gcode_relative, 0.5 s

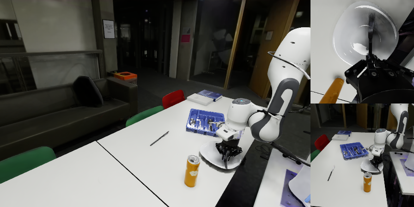R 334 42 49, 1 -5 -100, -90 -43 1, 12. Camera 190 782 638, 61 -68 -40, -74 -68 3

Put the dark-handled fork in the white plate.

G91 G1 X-0.6 Y0.1 Z-0.9 A0.0 B0.0 C0.0 S22.1
